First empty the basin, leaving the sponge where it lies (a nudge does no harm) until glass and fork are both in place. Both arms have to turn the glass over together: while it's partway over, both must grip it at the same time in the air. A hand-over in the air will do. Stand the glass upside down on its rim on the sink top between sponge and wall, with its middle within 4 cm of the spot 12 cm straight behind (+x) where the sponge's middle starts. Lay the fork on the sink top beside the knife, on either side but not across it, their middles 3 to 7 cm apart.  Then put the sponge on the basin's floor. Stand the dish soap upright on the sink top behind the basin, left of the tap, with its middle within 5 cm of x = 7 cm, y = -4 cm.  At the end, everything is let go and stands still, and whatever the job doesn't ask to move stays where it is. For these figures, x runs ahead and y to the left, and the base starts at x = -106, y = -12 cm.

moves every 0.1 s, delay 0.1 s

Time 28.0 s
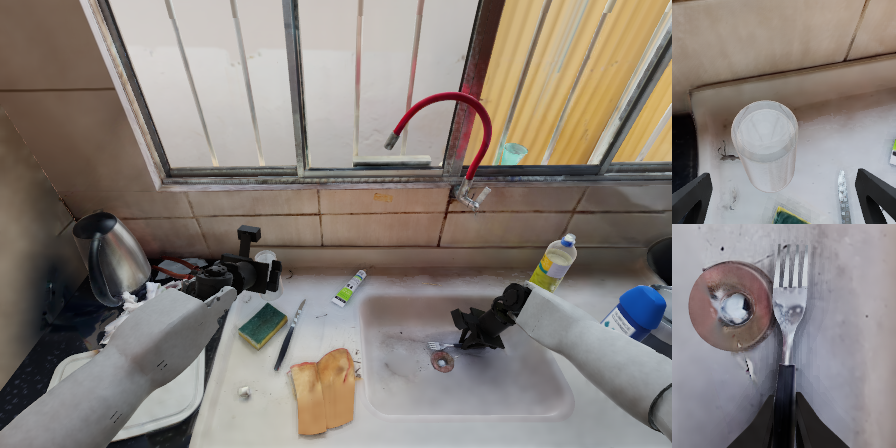C540 R585708369458591499499500600013e625618270 L456649385520558579597499476089e393625247 E500540

R503472503 L488507480495506503500
R500472503 L487508481495506503500
R497468501 L490510475494509503500e474474491
R494472501 L494510479495508503500e478476494
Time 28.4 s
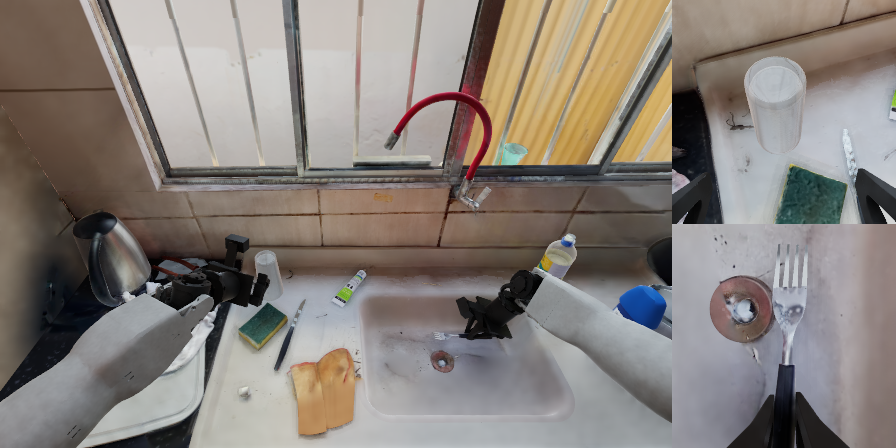C540 R585696369458591499499501600013e631615268 L452653375528565570593500463089e383617242 E500540

R495470503e506496498 L485507481495507504500
R497468502e507495497 L483502483495507504500
R497474500 L489502484496507503500
R498482499 L489505484496506503500
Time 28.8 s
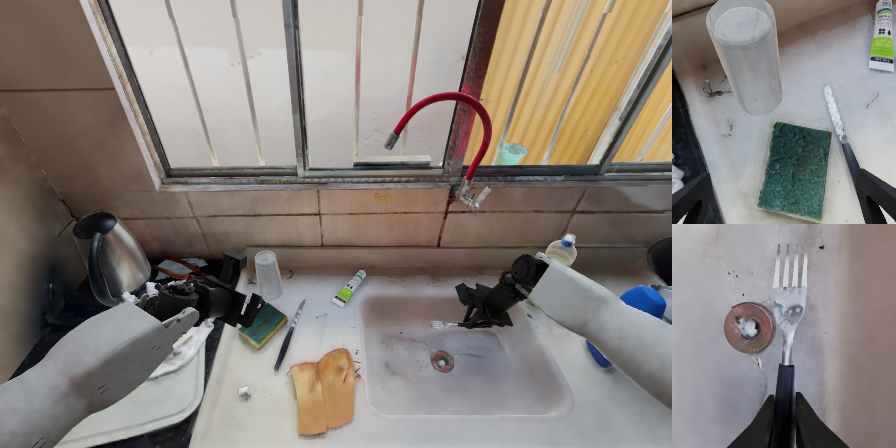C540 R583685370458591500499499600013e633613268 L448656366532572562589501454089e376609239 E500540

R498484500 L492506484496506503500
R499485500 L493505485496506503500e487479499
R499485502 L494503488497505502500e488480500
R500488503 L492496496
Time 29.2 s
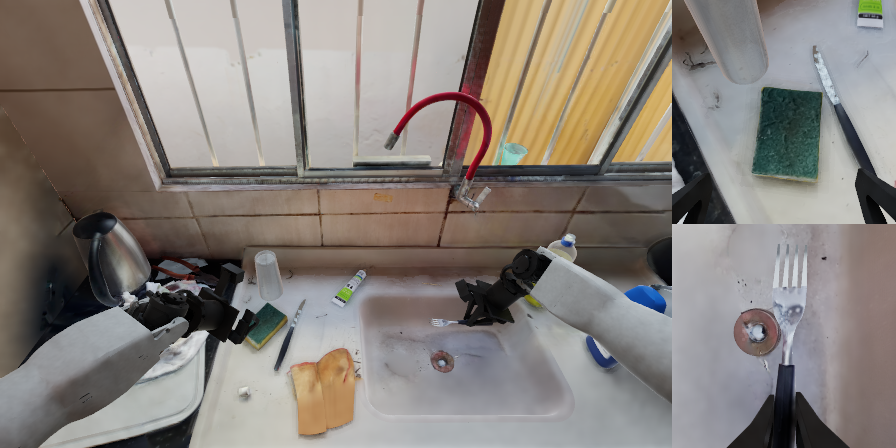C540 R582681369458591499499500600013e635612267 L447661359534577554585500447089e372604238 E500540

R500493502 L493494500501501501500
R500496501 L497498496499502501500
R500497500 L497500494499503501500
R501497500 L498501494499503501500e494488501
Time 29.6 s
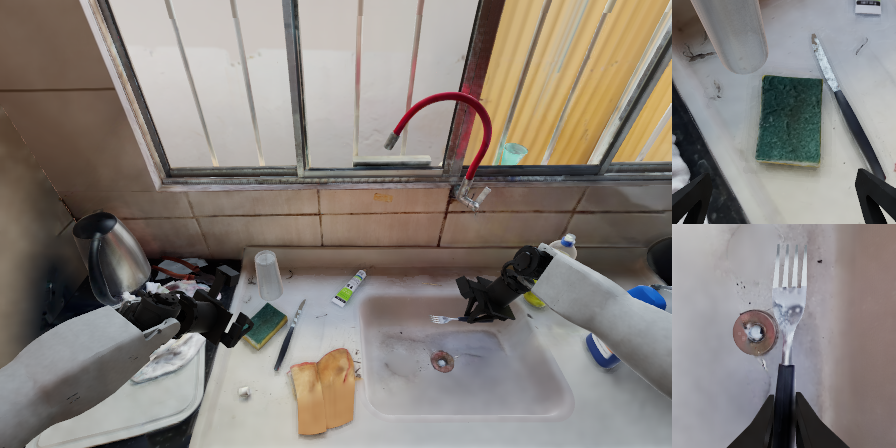C540 R582680370458591500499500600013e635611267 L445660358535578553583500445089e370601237 E500540

R501497501 L495502494498503501500e494487502
R501498501 L495497499
L496494503
L498496502
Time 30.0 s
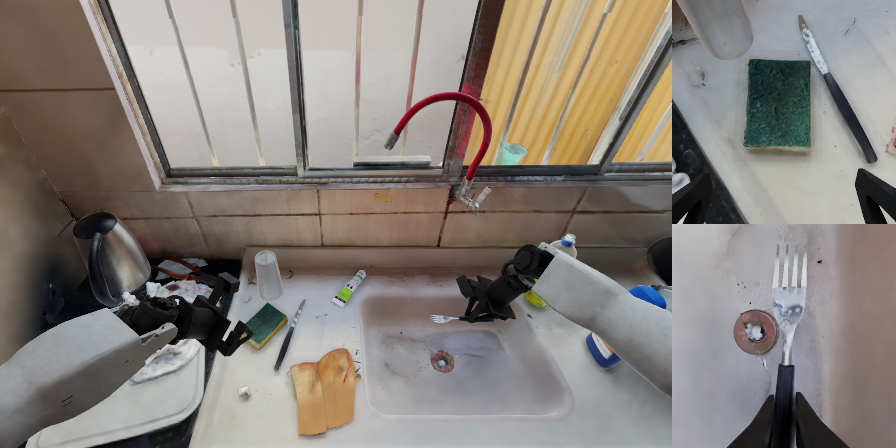C540 R582679370458591500499500600013e635611267 L445662354536580548581499441089e368598237 E500540

L498498501
L498498501
L499498502
L499499501
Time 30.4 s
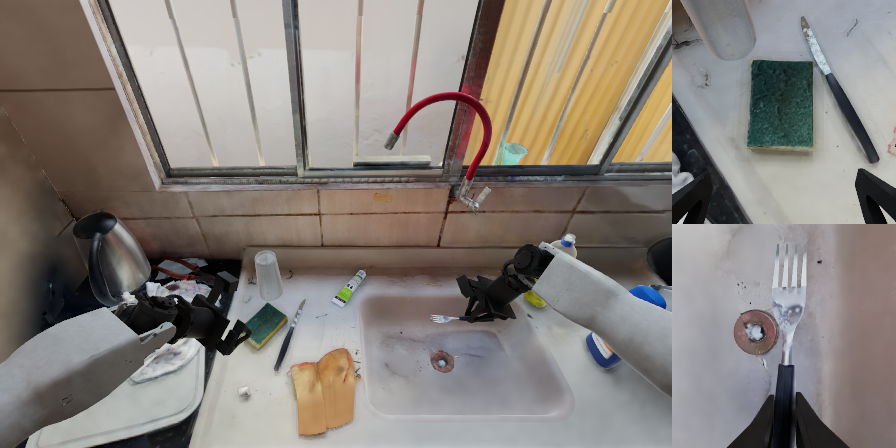C540 R582679370458591500499500600013e635611267 L444662355536579549581499442089e368597237 E500540

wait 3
R489500499499504501490
R478499499499509501490
R467499498499513502490
R464502494497514503490
R461505492496514504490
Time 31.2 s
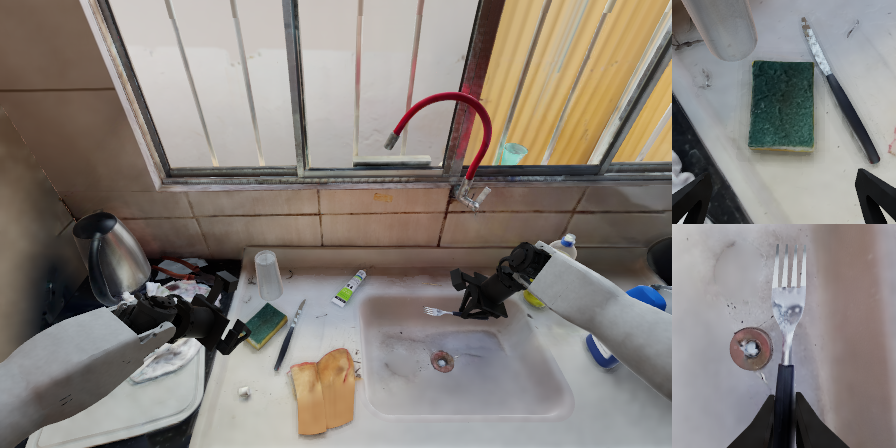C540 R575676371457590506518502598013e634613266 L444662355536579549581499442089e368597237 E500540

R459504493497515504490
R460503494497516504490
R460503493497516504490
R460504493497516503490
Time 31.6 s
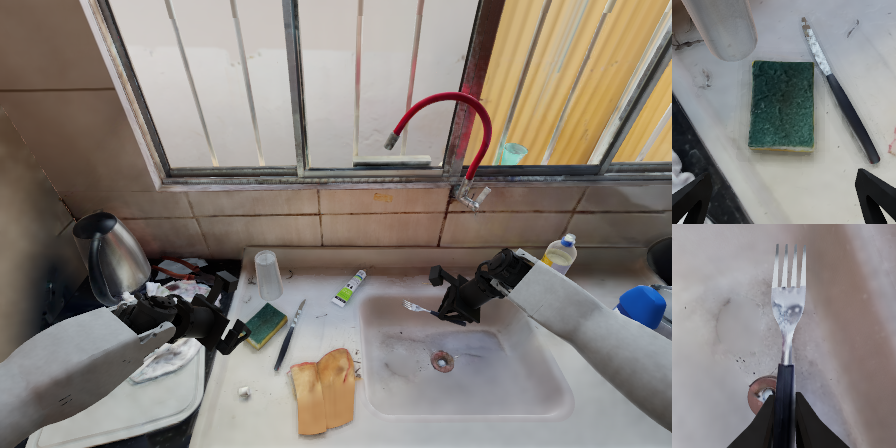C540 R562676370455588513538506592013e630619264 L444662355536579549581499442089e368597237 E500540

R458504492497516504490
R457504492497516504490
R457504491496516504490
R456504491496516505490
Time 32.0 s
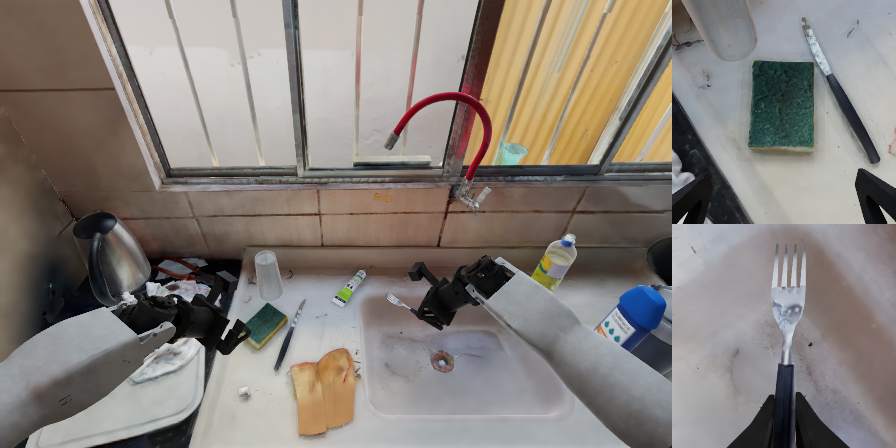C540 R545677369455586522561511579013e622627262 L444662355536579549581499442089e368597237 E500540

R461498495496520504490e520465527
R471490507498527502490e511473525
R464492503496530502490e495490517
R451499493493530504490e477510508
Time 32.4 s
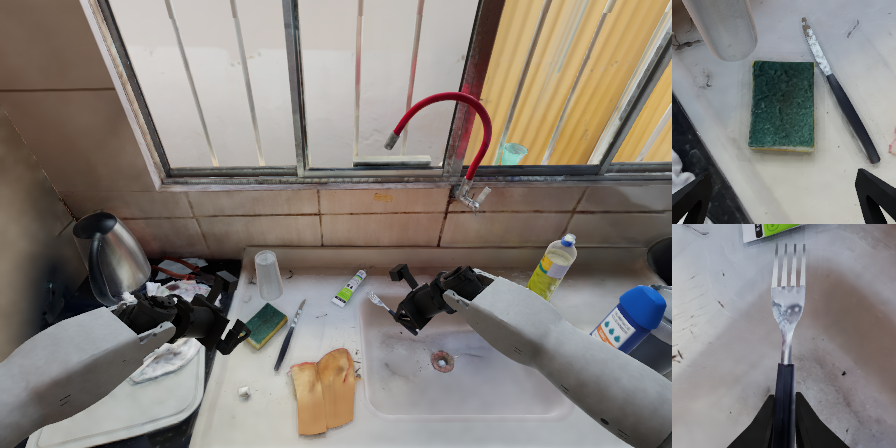C540 R537675370454584528570515569013e623624265 L444662355536579549581499442089e368597237 E500540

R445504487491531504490e463525501
R437505484491530505490e452533497
R435504484491530506490e446535495
R436503484492530506490e444533496
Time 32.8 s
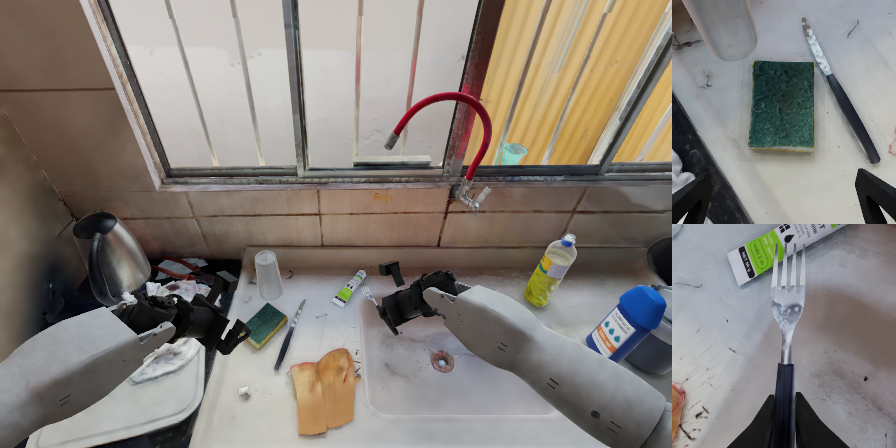C540 R526675370461584537586519547013e617627267 L444662355536579549581499442089e368597237 E500540

R437502485492528506490e444529497
R438502485493526506490e444525498
R441500487494522506490e447521499
R447499490496518506490
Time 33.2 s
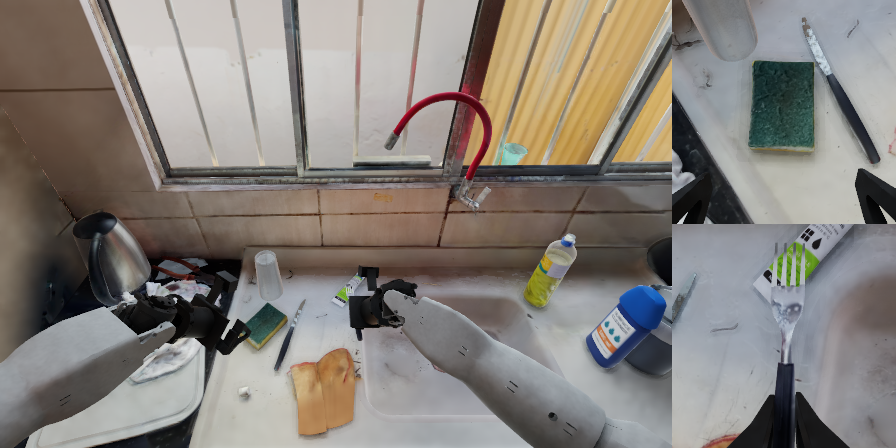C540 R508675367470585544595526514013e601635267 L444662355536579549581499442089e368597237 E500540

R457499495497516504490
R461501496497516503490
R468499502498519502490e516423582
R477503514499523501490e503433573
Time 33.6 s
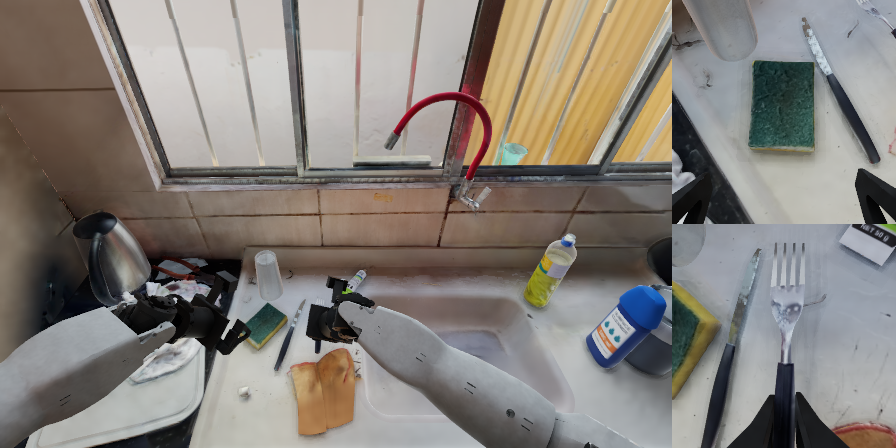C540 R489676361469585543594534499013e591635272 L444662355536579549581499442089e368597237 E500540

R475514511499523500490e489448558
R482525506499518499490e487462543
R491529506499513498490e488475527
R495520506500506499490e490487515
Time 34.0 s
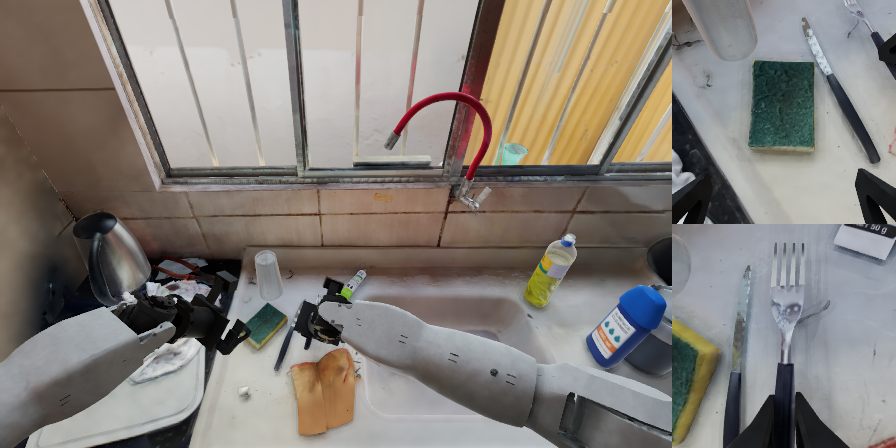C540 R485681364478586547592534481013e591623285 L444662355536579549581499442089e368597237 E500540

R499509507
R499503503
R499503500
R500502500501500499514
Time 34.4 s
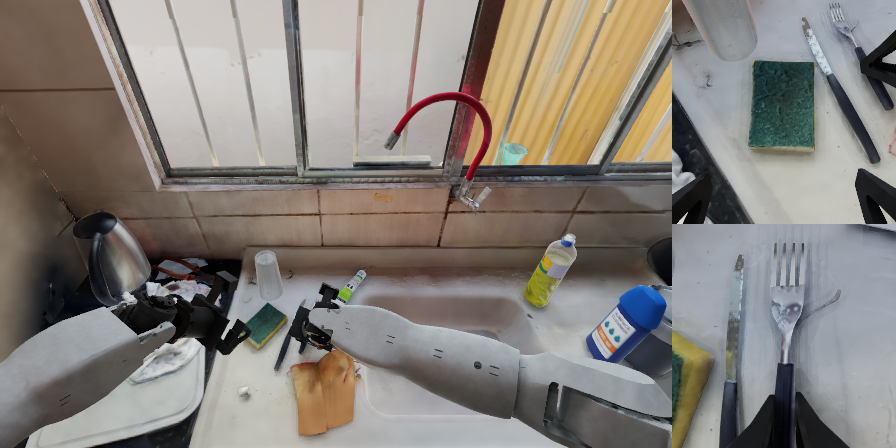C540 R483685364479586547591535478013e588621288 L444662355536579549581499442089e368597237 E500540

R500502499501500500513
R500502499500500500511
R500502499
hold
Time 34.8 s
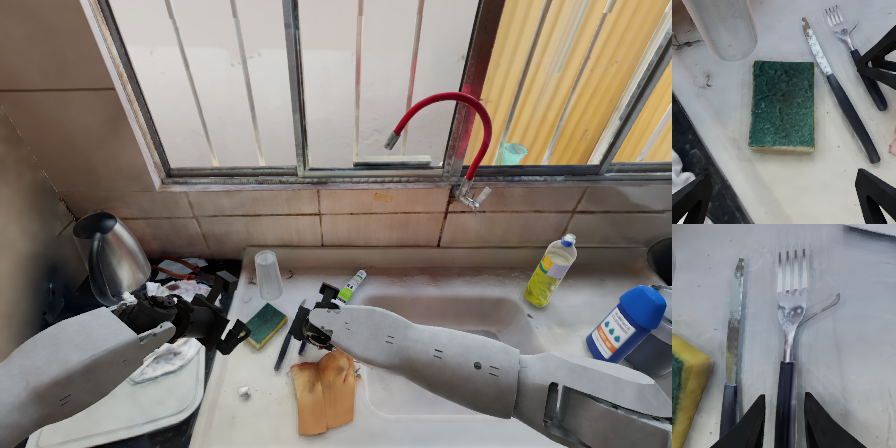C540 R483685365479585548591535478024e589621288 L444662355536579549581499442089e368597237 E500540

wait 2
R500492499
R500482499
R501470500500497500530
R503460503501495500530
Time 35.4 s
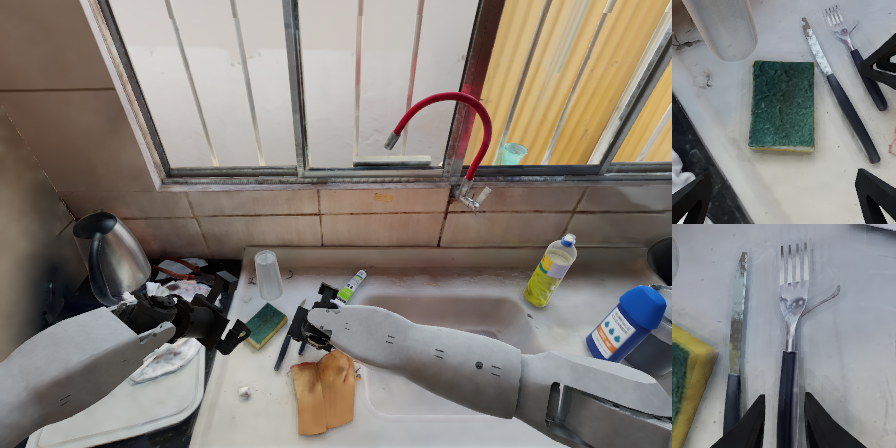C540 R482680363478586546592534480037e590619289 L444662355536579549581499442089e368597237 E500540

R507461506501494500517
R508466506501493500500
R506482503501496500500
R503496500
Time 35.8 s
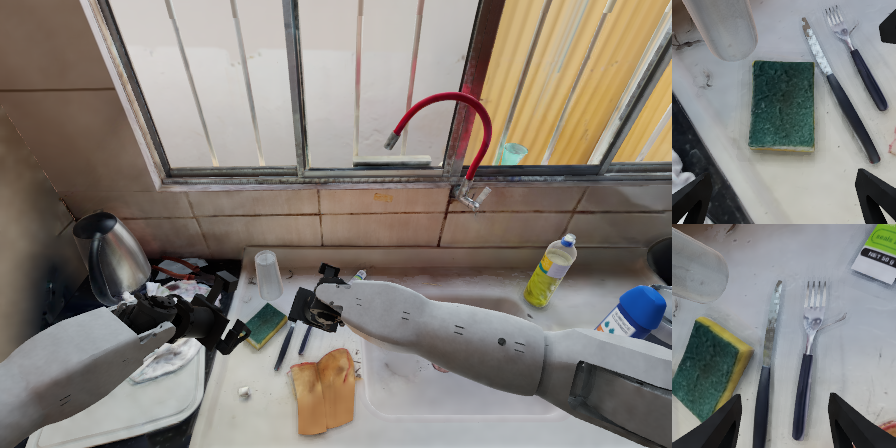C540 R484666366475585546593535487054e595613293 L444662355536579549581499442089e368597237 E500540

R501502498
R500502498
hold
hold
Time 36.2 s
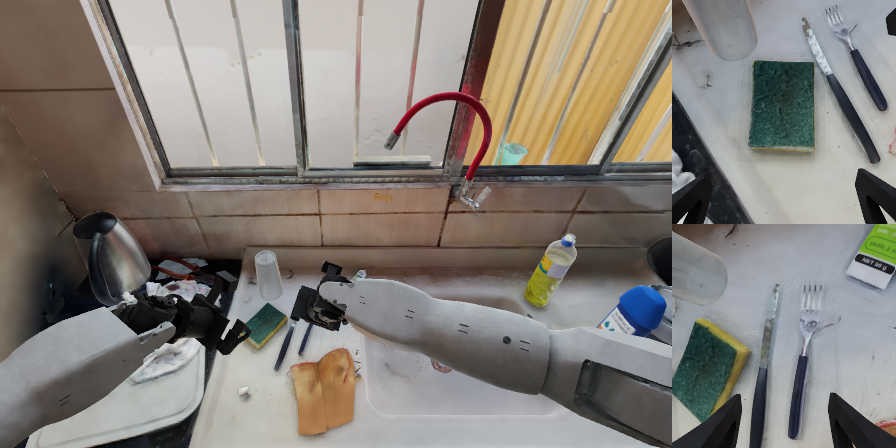C540 R485667365475585546593534487054e597612293 L444662355536579549581499442089e369598238 E500540

R510496500500499499500 L504509506
R520492502 L508517512500501501500
R531488505501499497500 L512524518
R537485509502499497500 L521529517
R538481510502499497500 L521529518500502498500
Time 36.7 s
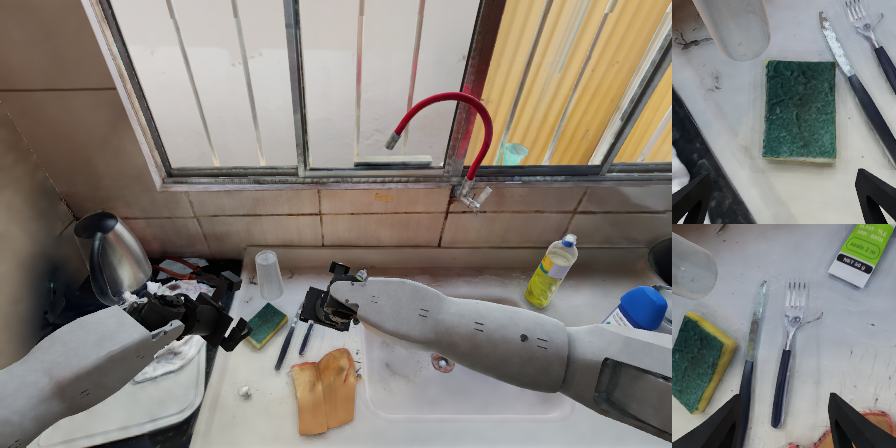C540 R494665365476586545594531490054e603608293 L445670361534580550581502442089e373603242 E500540

R537482508502499497500 L519527519
R535484506501499497500 L514525518
R536486505501499497500 L514523517
R536485506501498497500 L514520513
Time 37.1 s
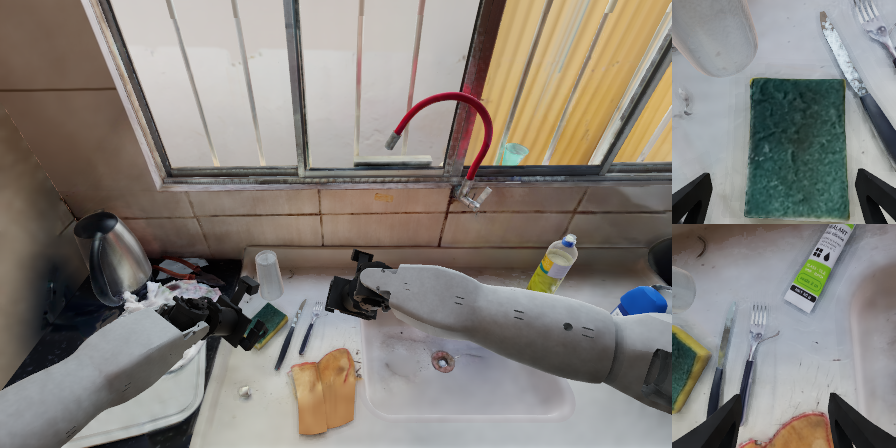C540 R507659366478586546596528492054e614602292 L450680368535579550580501441089e380610248 E500540

R536484507501499497500 L512517510
R536484506502499497500 L508509506500501500460e506501509
R535484506502499497500 L503502503500501500460e501497506
R536484506501499497500 L500497502500500500460
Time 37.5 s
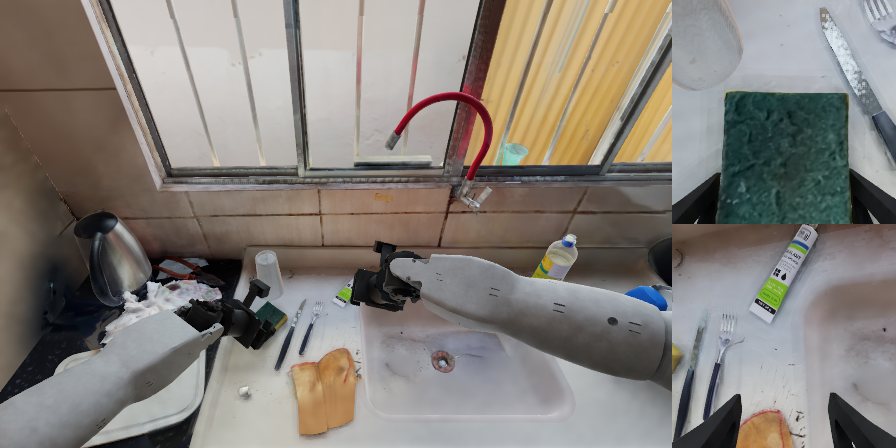C540 R519654368481586546597525495054e623597289 L454685370536580549580501440069e384613251 E500540

R536483507501499497500 L501498501500500500460
R535483506502499497500 L501500500500500500460
R535483506502499497500 L501500500500500500460
R535484505501498497500e523480491 L499489497
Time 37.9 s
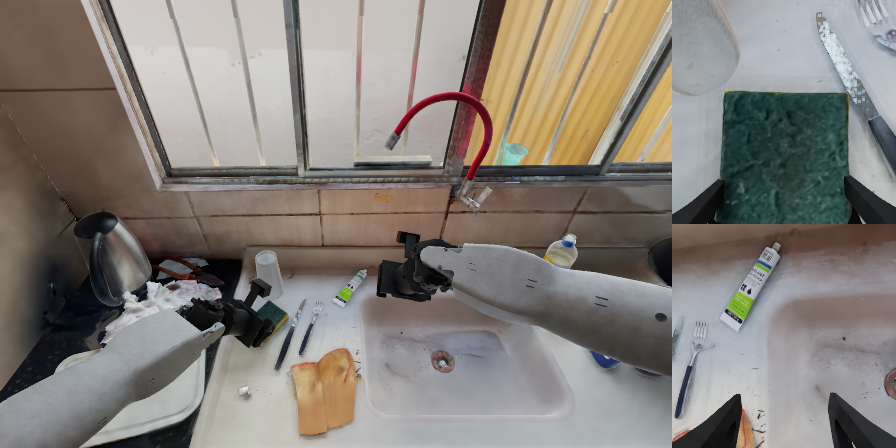C540 R532649369483587547598520497054e632592286 L455685370536579549580501440063e384613252 E500540

R535483506501499497500e522479490 L498478494
R535482507502499497500 L501467493
R534483506502499498500 L503465494
R523489503 L505478494
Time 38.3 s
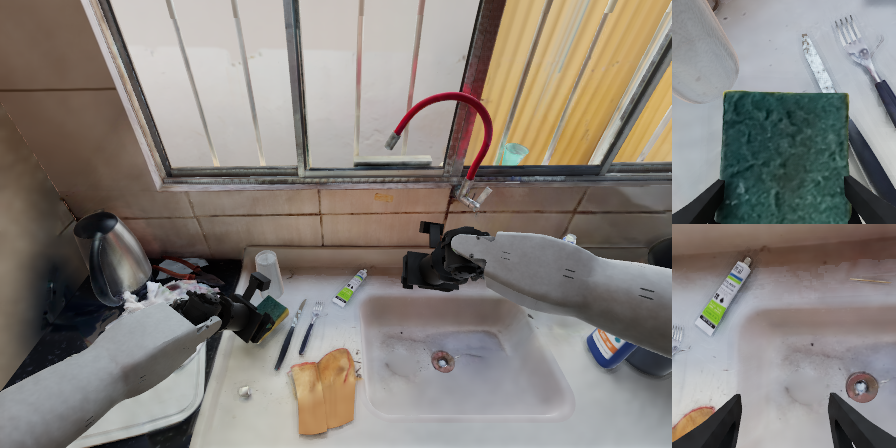C540 R545643371485587548599517500054e639585282 L456676368537579549580500439063e381610251 E500540

R524489504501500498500 L516489496e499495506
R528487504501498497500 L525494497e505501510
R533483505502498497500 L535495498
R535482506502499497500 L542495500
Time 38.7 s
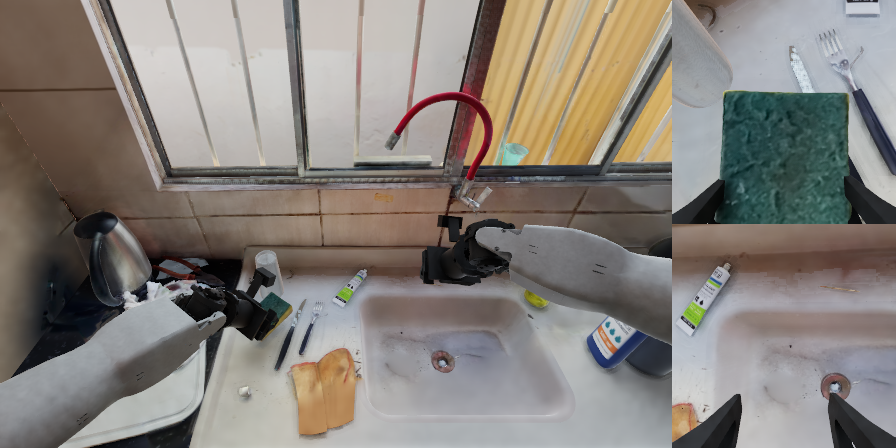C540 R555639372487587548599514503054e646581277 L463671366535580549580501440063e382609252 E500540

R538483506502500497500 L542499499
R536484506502499497500 L541500498
R536484506502499497500e515483486 L540501498e517508516
R536484505501500497500e515484486 L539502498e517506517
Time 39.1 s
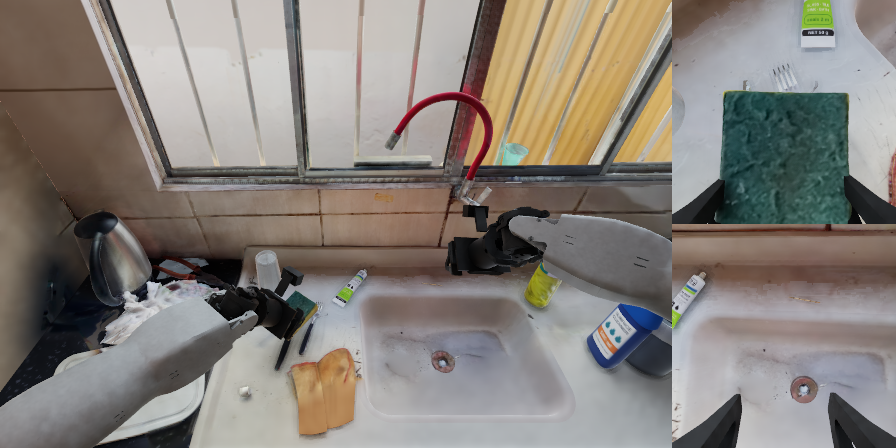C540 R569634373489586550599509505054e652576271 L478671366535580549580501440063e389614257 E500540

R537483506502500497500 L538498501
R536484507502500498500 L538495504
R537487506501501498500 L541499500
R538487507501501497500 L540501498e520505518
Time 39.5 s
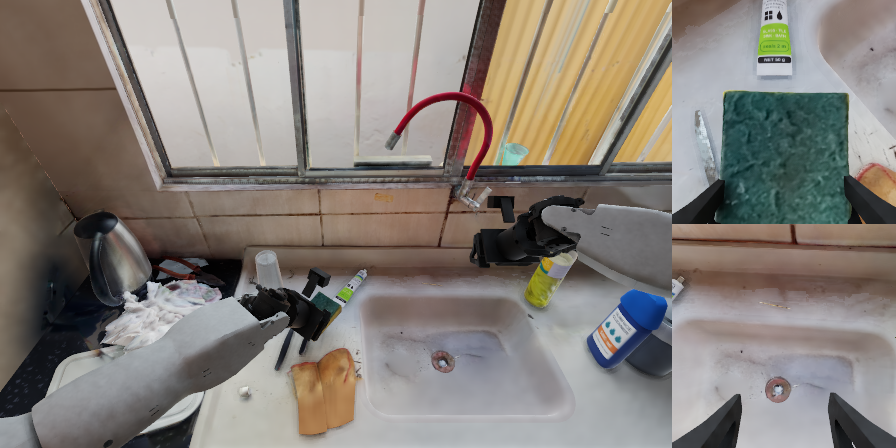C540 R580630375491586550600506506054e656572266 L491671366536579549580501440063e395617262 E500540

R538487507502501498500 L539502498e519502519
R538487506502501498500 L538498501
R539489506501502498500 L535494506
R539490506501503498500 L540498501
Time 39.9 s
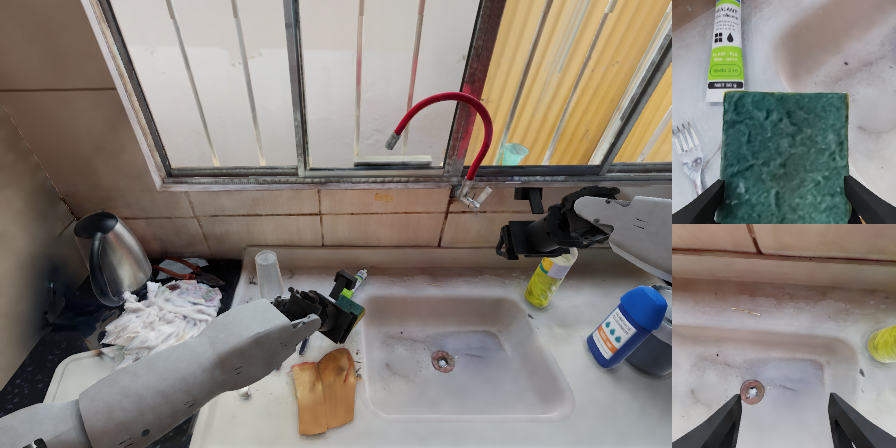C540 R594626377494585552600503506054e660569261 L504672366536580549580501440063e403620268 E500540

R538490507502503498500 L541500498e523501519
R537491507502502499500 L540501498499501499490e522498520
R538492507501503499500 L538497502
R540492507501504499500 L535495507
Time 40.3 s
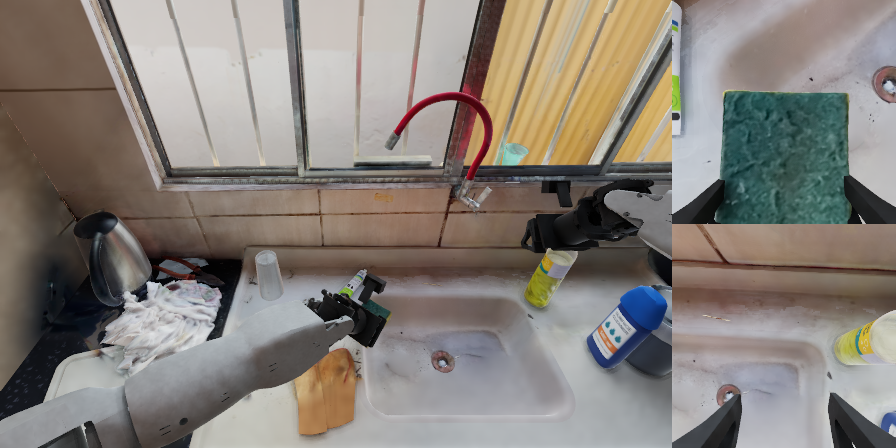C540 R608623379497585553600502504054e663567256 L520673364536580547579500439063e413622274 E500540

R539493507501504499500 L539502500
R538495506501504499500 L540506497e526499517
R538496507501505500500 L537512498e525497517
R538497507501505500500e504493494 L533513501
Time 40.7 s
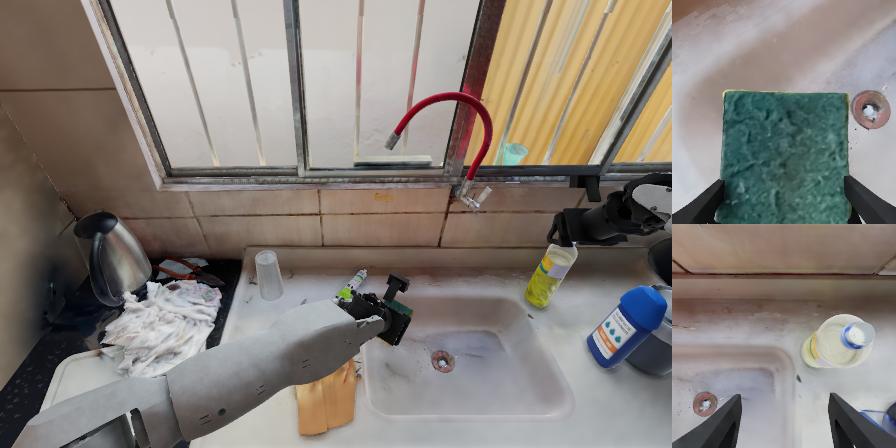C540 R624622382500584554600501498054e665566253 L536676363537580547579500438063e424624279 E500540

R535497506502505499500e503493495 L528515506
R531493507502504499500 L526523501
R518492506502502500500 L517518498e514499507
R508496503 L512516498e509497507
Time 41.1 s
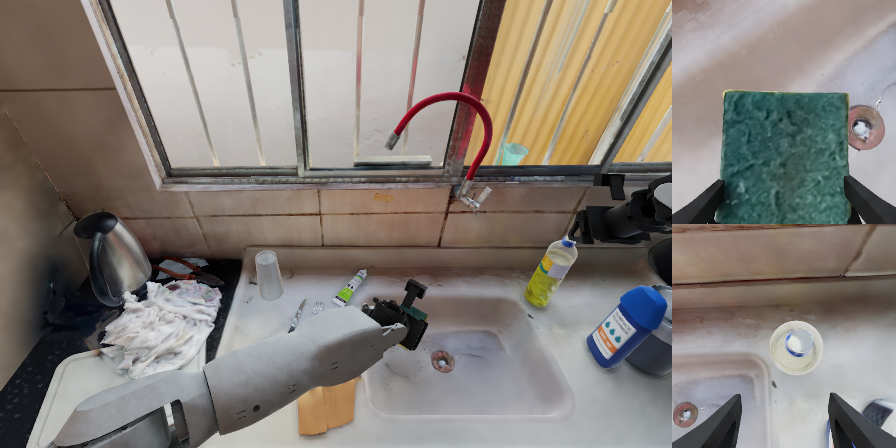C540 R636621384504583555600500493054e666564251 L545683365536580548580500439063e433625282 E500540

R502498501 L509515501
R501498501 L506513506
R500498501 L505512502
R500498501 L506512499
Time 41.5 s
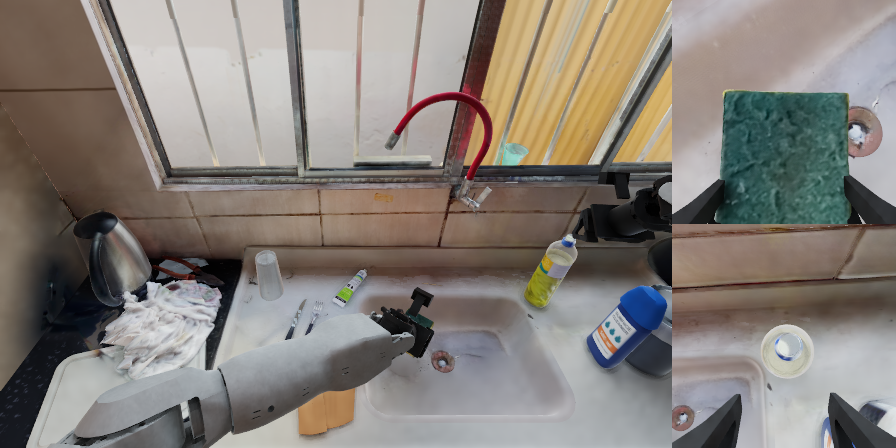C540 R636621384504583555600500493054e666564251 L546688366536579549580501440063e436625283 E500540

L505511498
L507509497
L505509498
L504509498e504498503
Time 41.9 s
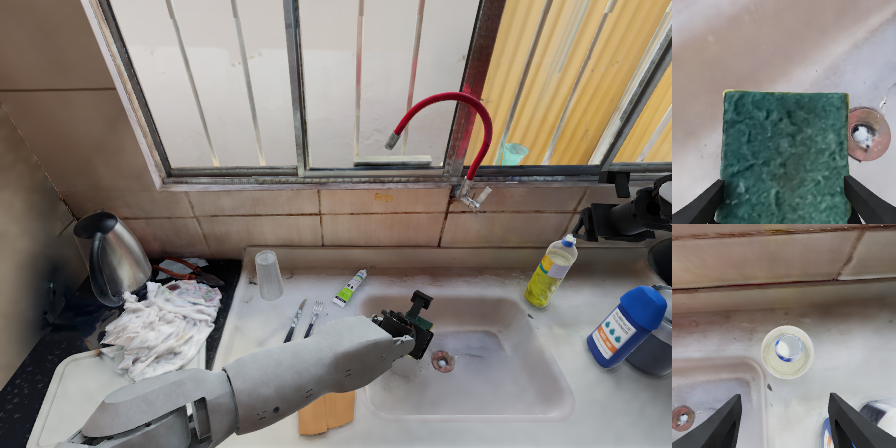C540 R636621384504583555600500493054e666564251 L548691366536579549580501440063e438625283 E500540

L503509498e503498503
L503508499
L503501503
L503499501
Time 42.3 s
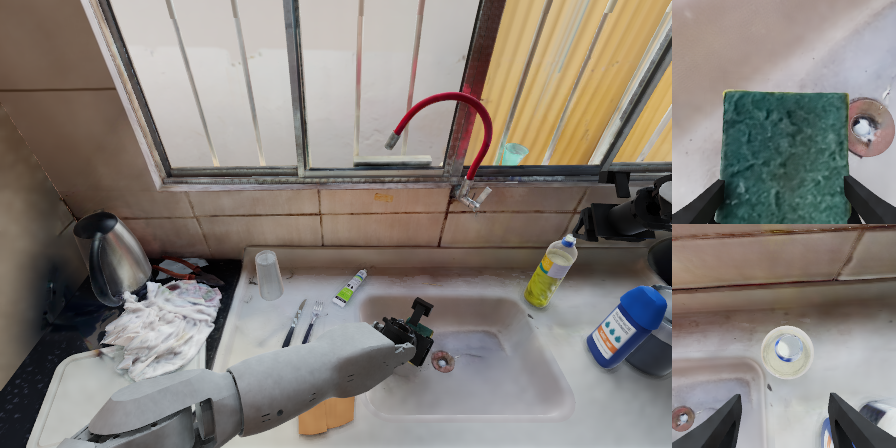C540 R636621384504583555600500493054e666564251 L548695365536580548580501439063e439625284 E500540

L502499500
L502499501
hold
hold
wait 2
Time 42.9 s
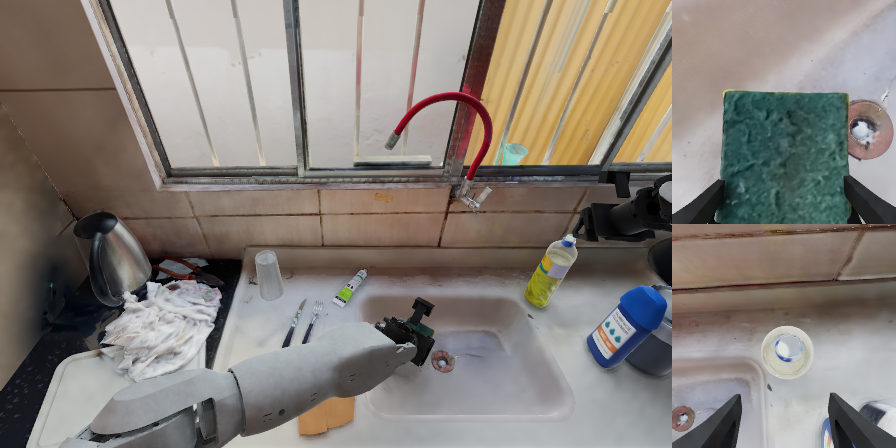C540 R636621384504583555600500493054e666564251 L549695365536580548579501439063e439625284 E500540

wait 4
R502509506 L500508499
R503518512500501500500 L500517499500501500490
R505526516 L499525499
R499534517 L499529497
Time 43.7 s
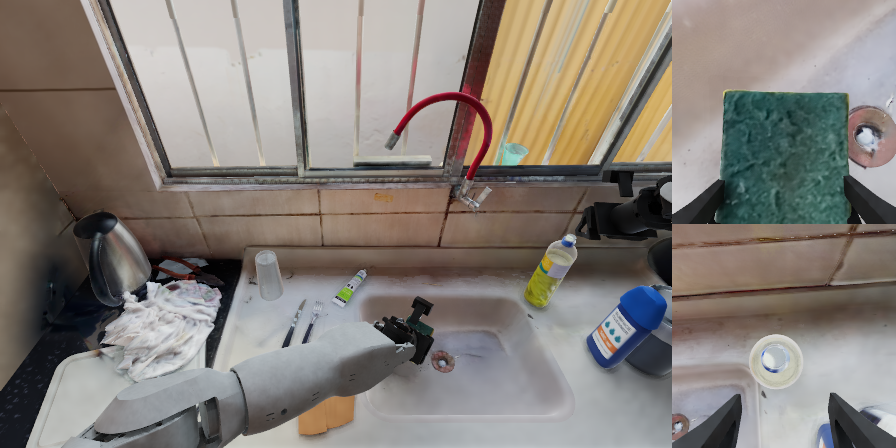C540 R640623387505583556600500491054e665565253 L549697367537579549579501439063e440626284 E500540

R496531515 L500525496
R497524513 L501521495
R499517511 L501517496
R500515509 L501515497
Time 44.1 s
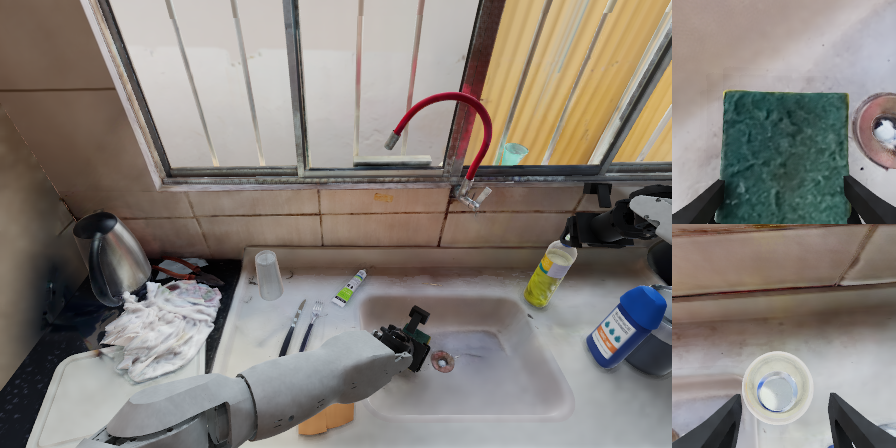C540 R639634393505583556600500491054e661568259 L549706367537579549579501439063e443627283 E500540

R500510505500501500460 L500510497500500500528
R498507501499500501460 L500506496500500500528e501505495
R498504499499500501460 L500504497500501500523
R501503499500500500475 L500504495499500500506
